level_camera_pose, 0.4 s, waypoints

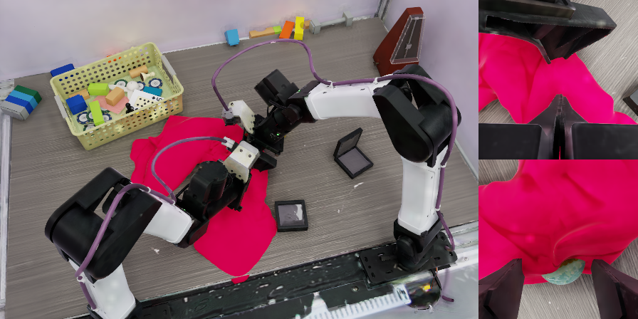R 42 908 580, -58 81 -2, 12 11 99, 62. L 16 890 504, 55 41 73, 80 0 -60, 0. Camera 943, 0 84 53, 100 0 0
R510727395442581498512511599062 L504723376555541573580500440000

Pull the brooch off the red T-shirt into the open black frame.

R510727396442581499512510599062 L504724375555544571580499440000
